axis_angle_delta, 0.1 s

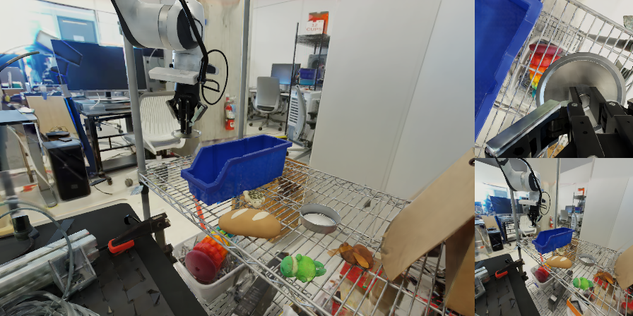R 538 431 173, -6 4 -100, -56 83 6, 17. Camera 226 -239 352, 58 74 -35, 80 -60 4

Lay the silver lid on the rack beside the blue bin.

position: 1.0 1.1 -9.0; rotation: 0.16 -0.05 0.99 14.8; gripper: 0.0
